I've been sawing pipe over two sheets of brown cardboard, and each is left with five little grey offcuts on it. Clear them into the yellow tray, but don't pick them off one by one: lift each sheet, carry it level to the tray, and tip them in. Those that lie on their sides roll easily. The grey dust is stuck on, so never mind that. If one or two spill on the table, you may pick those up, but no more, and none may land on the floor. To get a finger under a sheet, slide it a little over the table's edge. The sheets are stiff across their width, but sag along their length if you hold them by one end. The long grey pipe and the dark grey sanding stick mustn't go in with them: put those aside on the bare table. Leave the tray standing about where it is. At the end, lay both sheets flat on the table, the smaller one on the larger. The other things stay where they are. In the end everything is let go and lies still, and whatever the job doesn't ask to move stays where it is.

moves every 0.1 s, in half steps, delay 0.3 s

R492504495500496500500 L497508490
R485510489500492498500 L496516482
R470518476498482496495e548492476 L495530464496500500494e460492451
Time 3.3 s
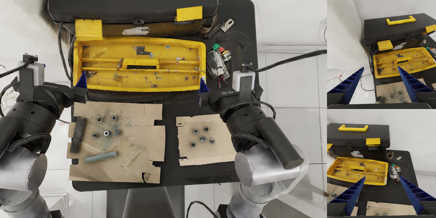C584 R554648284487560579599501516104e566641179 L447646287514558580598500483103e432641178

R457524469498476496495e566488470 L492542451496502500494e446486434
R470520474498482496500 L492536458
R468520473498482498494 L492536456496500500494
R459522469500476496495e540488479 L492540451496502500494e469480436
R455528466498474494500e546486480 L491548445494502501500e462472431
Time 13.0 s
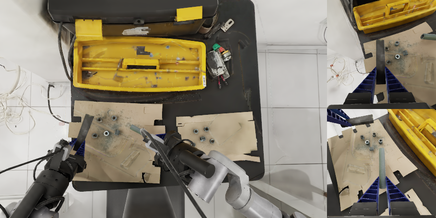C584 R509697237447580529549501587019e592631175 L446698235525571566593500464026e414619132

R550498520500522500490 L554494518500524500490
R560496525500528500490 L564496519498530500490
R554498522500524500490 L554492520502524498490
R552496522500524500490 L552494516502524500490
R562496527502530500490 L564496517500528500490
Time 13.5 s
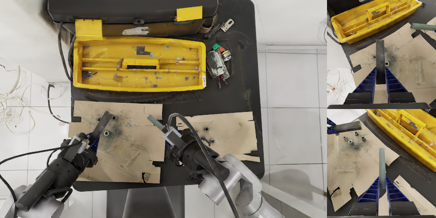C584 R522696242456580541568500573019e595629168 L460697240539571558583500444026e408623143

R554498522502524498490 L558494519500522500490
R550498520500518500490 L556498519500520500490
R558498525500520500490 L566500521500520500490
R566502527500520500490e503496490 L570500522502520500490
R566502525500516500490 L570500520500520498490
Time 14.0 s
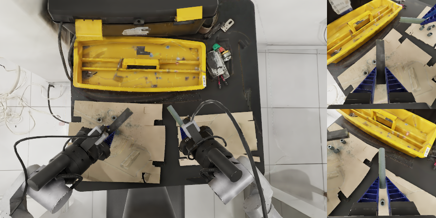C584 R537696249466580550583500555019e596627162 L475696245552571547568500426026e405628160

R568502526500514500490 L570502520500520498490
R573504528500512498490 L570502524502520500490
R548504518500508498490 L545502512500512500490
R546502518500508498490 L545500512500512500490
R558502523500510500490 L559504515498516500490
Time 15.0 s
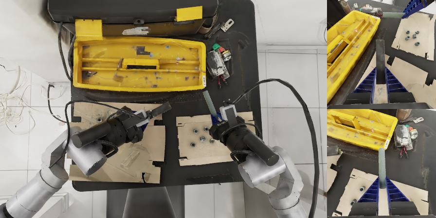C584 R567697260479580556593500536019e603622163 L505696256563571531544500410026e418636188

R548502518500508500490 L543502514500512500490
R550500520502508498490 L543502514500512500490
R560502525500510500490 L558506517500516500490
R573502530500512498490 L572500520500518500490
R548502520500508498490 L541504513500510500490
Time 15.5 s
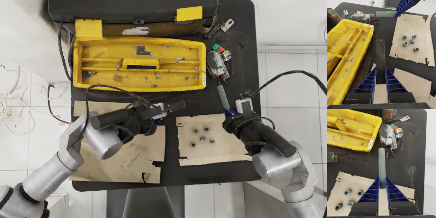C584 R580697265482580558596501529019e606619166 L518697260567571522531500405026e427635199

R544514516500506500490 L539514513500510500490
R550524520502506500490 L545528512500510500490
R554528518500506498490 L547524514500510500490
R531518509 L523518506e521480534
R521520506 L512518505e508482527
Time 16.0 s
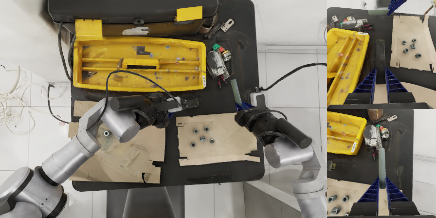C584 R594700271486579559597500522019e608618170 L532700265569571515520501402026e438633209

R514526505e489514509 L508528503
R512526503e487514509 L510528501
R510520505 L510522499
R508516505 L508516499e509488515
R504516502 L508512499e506484520
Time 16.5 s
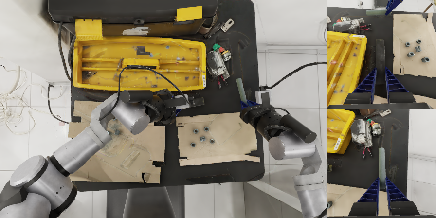C584 R600706272487580559598500521019e607619173 L537705266569571512518500402026e445630215

R504512502 L502512502
R502510502500502500514 L500514500500502500516
R500512502500502500512 L504510500500502498516
R500512502500500500509 L504510502500500500513
R502510500 L504508500e503488514
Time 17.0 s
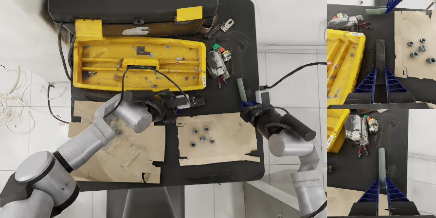C584 R601708273488580559598500521020e606620175 L538709266569571512517500402027e447628217

R500506500 L504502498e497488514
L496504500
hold
hold
hold
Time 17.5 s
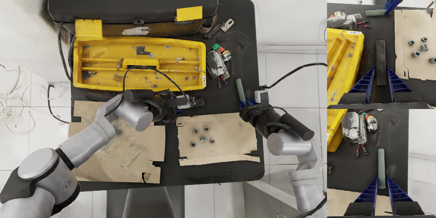C584 R602710274488580559598500521030e605621176 L538711267569571512517500401040e448627219

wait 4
L500486500
L500474500
L494452501500498500500
L488436497498496502500
R500488500 L465446495496488504500
R500478500 L447466492493478507500
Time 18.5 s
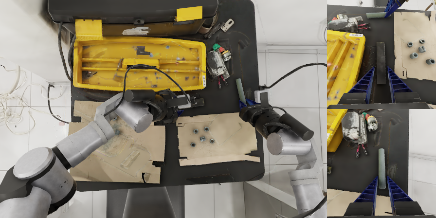C584 R602711274488580559598500521030e605621176 L537705267569571513519499402040e444626219

R502460500 L433488490491474509500
R498448496498502498500 L435492491491472507500
R498456498 L451496492492480505500
R477470494492502499511 L449496492493480507500
R462478483482504498511 L435496495489472509500
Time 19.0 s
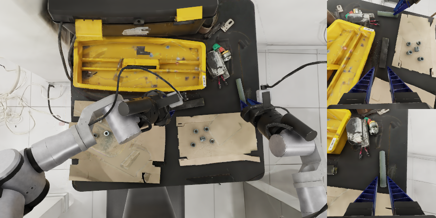C584 R601704273488580558598500519030e606619175 L524698265561577521539494408040e430625218

R463478493488502497506 L448498496493480507500
R455490490486504497516 L458498500495480506500
R440502477478506498516 L452500500491474507500
R438498483480504498508 L456498500493478507500
R443498485480506498515 L460500505493478509510
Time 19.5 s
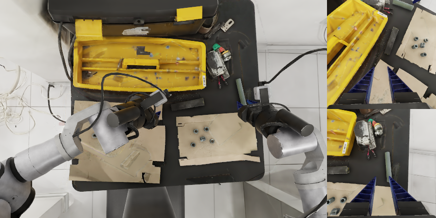C584 R593699269492587548599501515047e606619177 L510698264551582526557491418040e422626214

R436500481478508496515 L463502509491474509510
R442500483480504498508 L469500511493478507505
R444508483482504498510 L469500511491476507508
R442518479478508496509 L459502513489470509508
R457514486484504497505 L471502512495480506500
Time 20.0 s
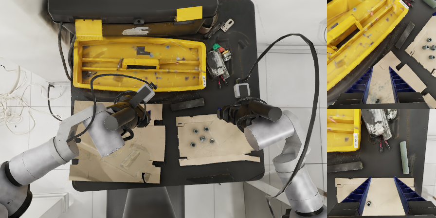C584 R577700264496595530600501509069e601623186 L500698265539588528574489433049e420626212

R480510496492502499500 L469502513493478507508
R487514491494504499500 L459504511489468509507
R489510493e482512502 L451502518487464511511
R500504498e490508499 L453504516487464511508
R504500500 L453502518489466511511
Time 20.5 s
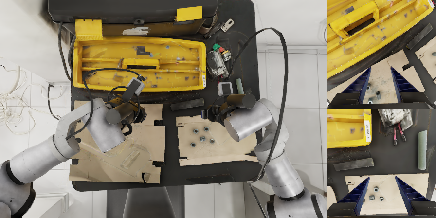C584 R567703261498598518600501505078e594626193 L491699268525593528588490454062e422626213

R504500500 L457504514489470511507
R504500500 L471502510493478507500
R504498500 L479506508494484504500
L480510506495484506500
L482510505495484506500
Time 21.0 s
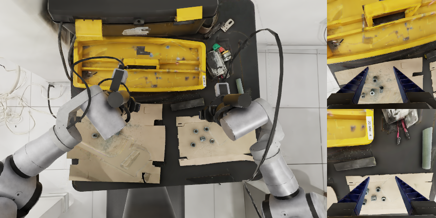C584 R566704260498598517600501505078e592628194 L480700271509597523598495481076e425626215

L485506507496488504500
L485504507498490502500
L490504505498494502500
L492506503498494502500
L492506503498492502500
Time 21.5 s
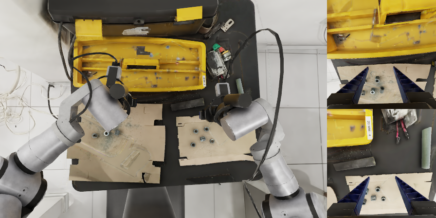C584 R566704260499598517600501504078e592628194 L476702272503598519600498493076e428625217

L490508503498492502500
L492506505498494502500
L494502504
hold
hold
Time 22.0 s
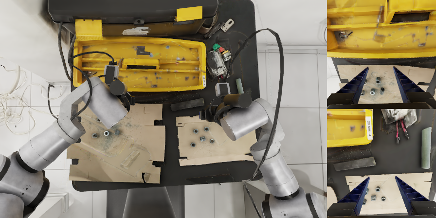C584 R566704260499598517600501504078e592628194 L475704272501599517600500498076e429625217

hold
R502516502 L498514502
R502530502 L498528502
R498538500 L498536498
R498540500 L496538498
R498526500 L498526498
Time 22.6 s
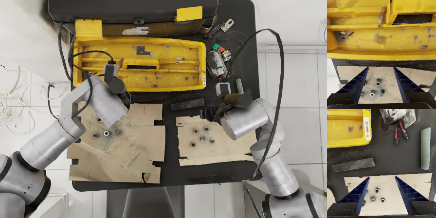C584 R568706261499598518600500504078e592628194 L475707273501598518600500499076e430626217

R496514498 L498514496
R494506499 L500506496
R496502496 L499504492
R495502488 L501502486
R496502482 L500502478
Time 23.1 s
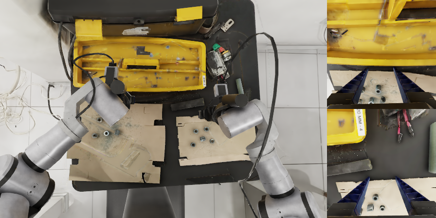C584 R568712261499598517600500504078e591629193 L474712273500598517600500499076e431627216

R499502466 L499502462
R498502454 L498500450
R497502440 L499502442
R496500432 L501502442
R496502428 L500502456
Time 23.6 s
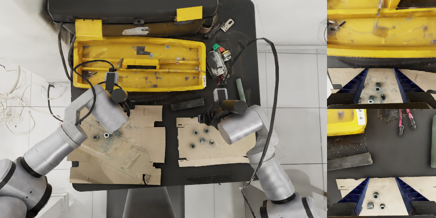C584 R568712255499598518600500504078e592629187 L474712266500598518600500499076e429629213

R496502430 L499502470
R497502436 L499490490
R495502440 L500480498500498500500
R496500458e499500462 L501454506503492492500
R496500472e496502476 L502434504507488485500
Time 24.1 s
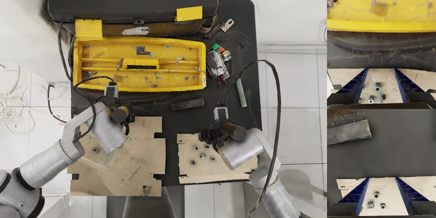C584 R568712238499598518600500504078e596628174 L474712256500599517600500498076e424631207

R495500488 L500458502505492490500
R496490500 L502472476507490483500
R497480506 L498470454510482475500
R497460508503506508500 L499480436512480475500
R497444506505510514500 L500492428510482475500e460510385
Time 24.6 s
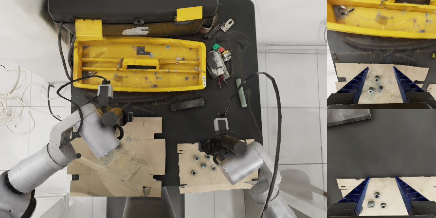C584 R567711231499599517600500504078e597627167 L474701256509597522599489507076e418630201

R500454504505508510500 L501500440504488482500e474506406
R501468490507512513500 L495500444507486483500
R502470476508518519500 L499498436510482477500
R504478478505514516500 L497502438504486482500
R504490474507514517500 L497500440507486483500
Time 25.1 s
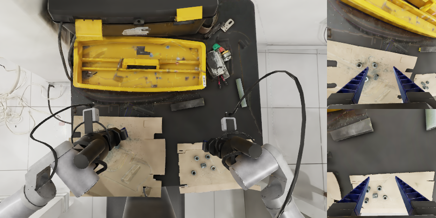C584 R567701232491597522599510497078e600624162 L474698242523591534593468520076e408631177

R505496461510518521500 L497496436510484479500
R507500461505516516500 L497502436502488482500
R505500463505516518500 L495502442505486484500
R503498460510518523500 L497498436510482479500e513446393
R509502463505516516500e475474440 L495504436505486484500
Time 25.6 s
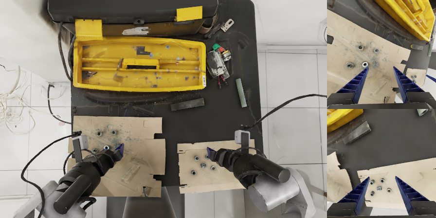C584 R569698224480593530595526483078e600616145 L474698226534583544582451530076e403623152

R509502461505518516500e473474444 L493504440505484484493
R507498459510520521500 L495500436508482477493
R511504461503516516500 L493508440503486484495
R511504463503518516500 L491506443505486486489
R509500461510522521500 L497498436508482479490
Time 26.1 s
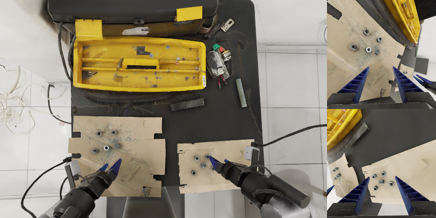C584 R569697214468585541585545473078e596608131 L474696211542571557566433535070e406611131

R513506461505518516500 L493508438503486484495
R513506463503518516491 L493506442505486484489
R509500459508520521491 L495502436508482479489
R513504463505518516494 L493508440503486484494
R513504463503518516489 L495506442505486484490
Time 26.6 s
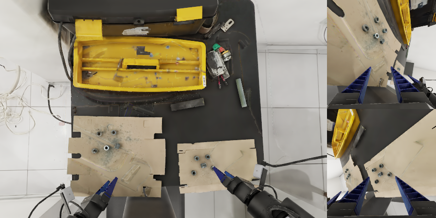C584 R570696206461577551572560465075e590600121 L473695198545559567549421537056e413602120

R508500457508520521490 L497502436510482477490
R511506463505518516495 L497510440503486484494
R513504463505520518489 L496528456505486484494
R510500455510522525490 L499538462510480475495
R513506445508526525485 L499562466508480475500
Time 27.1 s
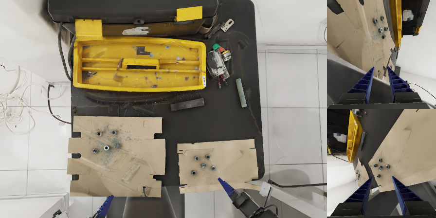C584 R572696197458567561556572460060e581601116 L472696184544547576531412537041e420603117

R514506449508526525490 L498574480508482477500
R509506469505516516495 L499552492505490486500
R508524477505516516495 L499536492501494492500
R504536480510522523495 L498530494501494492500
R502532482503518516500 L500520498
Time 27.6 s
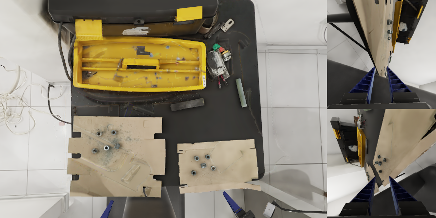C584 R574696184458552574531585457041e573607117 L471708178538531587505405532037e432621126

R503530494503512512500 L498510498
R502532500505510512500
R502536500503510510500
R502528498503510508500
R500522498503508508500
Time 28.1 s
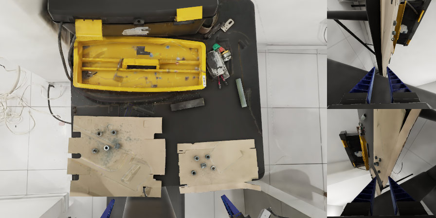C584 R575704181461542582513591460037e574617124 L471712177537529588501405531037e437629134

R500518500501506506500
R502514500500506504500
R502512500
R502512500500504504500
R502512500502504504500e523530562
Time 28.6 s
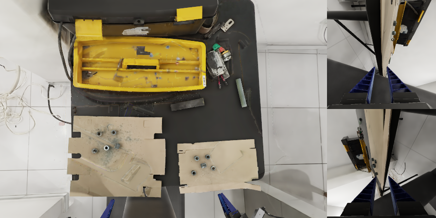C584 R575709181463538585506592461037e577625134 L471712177537529588501405531037e437630134

R502514500502504504500
R502510502
R504504502 Le493504507
Le493504507
L508500495
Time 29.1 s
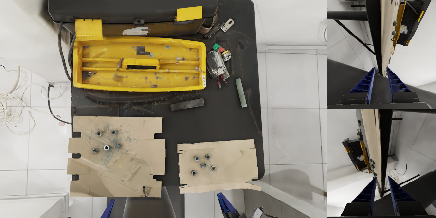C584 R575711181465537586502592461037e580629142 L471712177537529588500405531037e437630134

hold
hold
hold
hold
hold
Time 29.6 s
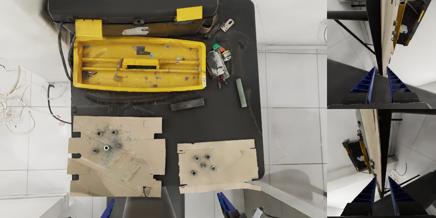C584 R575711181465537586502592461037e580629143 L471712177537529588500405531037e437630135

hold
R498500504500500500500 L500500502
R499500506 L501500506
R497500512502500500493 L503500512502500500493
R497502516502500500493e492502499 L503500516504500500493
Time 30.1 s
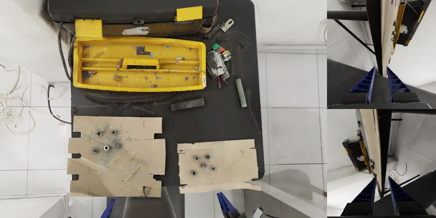C584 R575711181465537586502592462037e579629142 L471712178537529588501405531037e437630135

R497502514 L503498516
R501500512502502500495 L503500512502500500495
R499500508502500500495 L501500510502500500495
R499500512 L503500512
R499500512 L503500512
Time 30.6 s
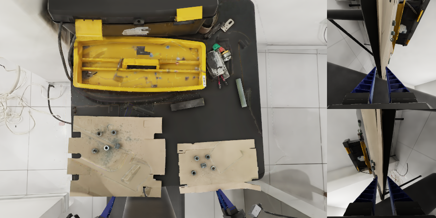C584 R574711184465535587502593463029e577629141 L472712180538527589500404529029e436631136

R497502508 L501500510
R497502506 L501500508502500502500
R498500504500500500474 L501500506502500502474
R500500500500500500474 L500500504500500500474
R500502498500500500488 L500500502500500500488
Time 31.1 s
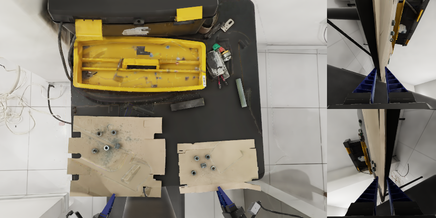C584 R573712187465535587502593464026e576630140 L472712183538526589501404528026e436631136

R500502498500500500494 L500502500500500500495
R502502498498500500494 L500502498
R502502498498500500494
hold
hold
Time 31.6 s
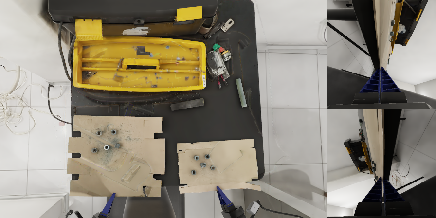C584 R573711187465534587502593464006e576630141 L472711183538525589501404527005e436631137

hold
hold
L500498502
L501494506502500500496
L499488512506500501496
L500480518510500503496
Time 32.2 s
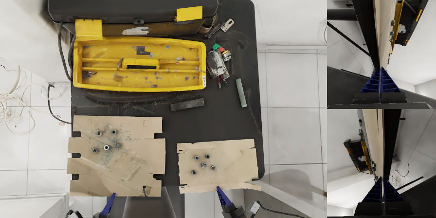C584 R573711187465534587502593464007e576630140 L473711183538526589501404527005e436631136

L500476524512502503496
L500474524514502503496
L500472526514500503497
L500472526514500503497
L500472526514500501498
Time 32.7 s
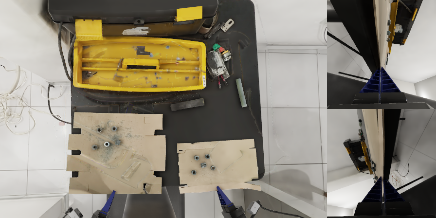C584 R573711187465534587502593464007e576630140 L473707187538520590503402520003e434630136

L498472526514500501498
L500470528516500503499
L501468530516500501499
L500464528514500499499
L500462524512502501499
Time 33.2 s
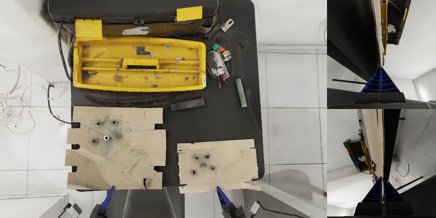C584 R573712187465534587502593464007e576630140 L473701194537510592505401509002e433630136

L499460516508500501499
L499456512506500499499
L501458508e470476480
L501460508
L504470504
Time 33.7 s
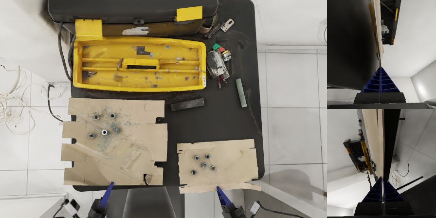C584 R573712187465534587502593464007e576630140 L473694198538504592505400502002e430628134

L500478502
L500488502
L500494502
L500496502
L500496502
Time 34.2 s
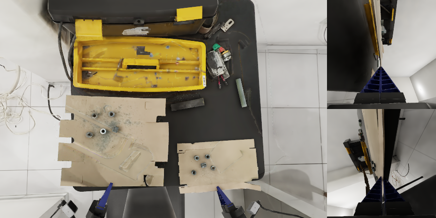C584 R573712187465534587502593464007e576630140 L473687199538503592505400501002e425623130

L500496502
L500496502
L500496502
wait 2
L497498508
L493500517500502500499
L487502539500506500499
L481504558500508500499
L475502566502510500499
L476502568502510500499
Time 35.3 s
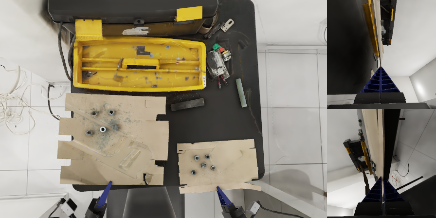C584 R573712187465534587502593464007e576630140 L472687202539503592505400501002e423623131

L477502564502510500499
L479500562500510500499
L477500566498510500499
L481496560500508500499
L483482556494508502499
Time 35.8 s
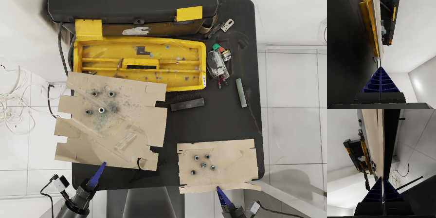C584 R573712187465534587502593464007e576630140 L466688220548502588505400500002e413625141

L482470554486508503499
L490442545480504504499
L501428530472502504499
L508412521470500503499
L510406521468500503499
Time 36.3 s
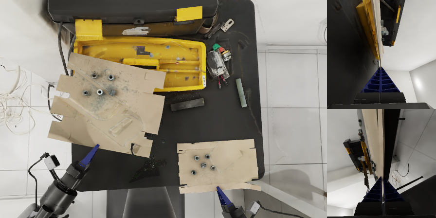C584 R573712187465534587502593464007e576630140 L461683234553513584508401511002e402619146

L512408525468500505499
L513410531470500505499
L511424531474500504499
L508436529480500504499
L504456522486500503499
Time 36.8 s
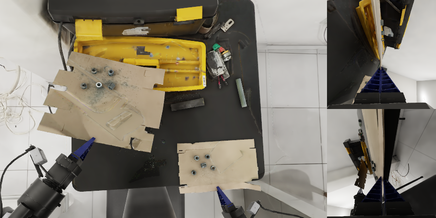C584 R573712187465534587502593464007e576630140 L463665240552539576511408539002e392603141

L503470516494502502499
L501488506
L500496502
hold
hold
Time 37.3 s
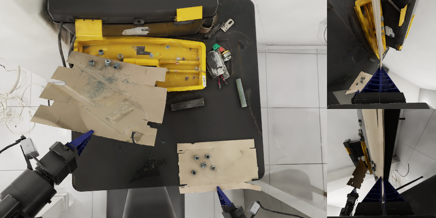C584 R573712187465534587502593464007e576630140 L464653245551551569514415551002e390602144

hold
hold
hold
hold
hold
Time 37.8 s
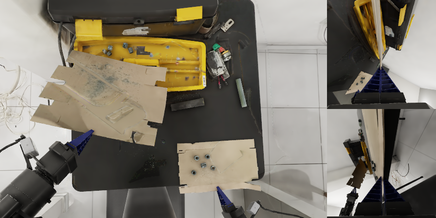C584 R573712187465534587502593464007e576630140 L464653245551551569514415551002e390602144

R500498504 L505506492502496500499
R501494506502500502494 L511514483506492498499
R499490510506502503494e505506512 L523530466510488495499
R501486514508502503494 L528542455514484497499
R501488512504502504495 L525538458510486495499
R499488514504500504495 L524538456510488495499
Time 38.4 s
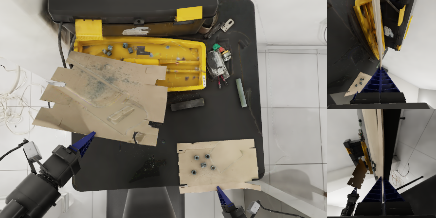C584 R573711188465533588500594465006e576630141 L466655242548546575511412547002e397605136

R497488516506500503495e505508518 L526542452514486497499
R498488518508502505496e508510525 L530550445512484495499
R499494512506502503496e506508520 L519532466506490498499
R499496514 L513532463506494499499
R497494516504500502497e501504510 L514534453514494499499
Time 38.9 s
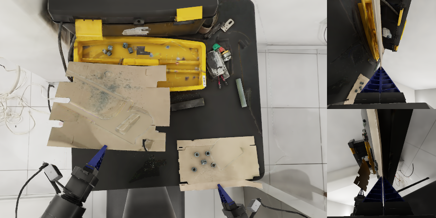C584 R573708190464528589497595469004e577631143 L473664232539534585503407536002e414607122

R496492518508502503497e508510529 L517550438510494499499
R496492520508502503497e513512539 L511548439510496499499
R498494520506502503498 L507546437510498499499
R498492518506500503498 L505546437510500501499
R499494512 L505528461
